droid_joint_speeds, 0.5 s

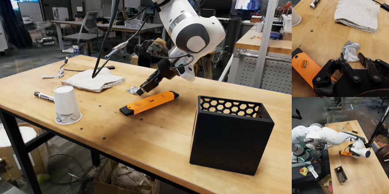R joints -19 52 4 -74 34 97 44, 655 -26 14, -19 68 -71, 96 28 1, 49. Camera 66 -368 327, 78 43 -45, 49 -87 3

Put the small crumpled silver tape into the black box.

[0.03, -0.57, -0.16, -0.69, 0.02, 0.46, 0.23, 0.90]
